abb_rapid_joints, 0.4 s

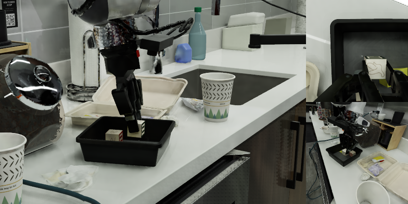R joints -26 29 -15 -98 2 117 -39, 403 467 56, -5 -21 -98, -100 3 5, 30. Camera -592 232 366, 95 19 -25, 19 -98 0
MoveAbsJ [-26.1,29.3,-14.8,-97.8,2.0,116.5,-39.3], vmax, fine, tool0;
g_MoveTo 29.9;

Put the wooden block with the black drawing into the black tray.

MoveAbsJ [-26.8,32.2,-14.3,-96.9,3.3,120.1,-39.4], vmax, fine, tool0;
g_MoveTo 0.3;
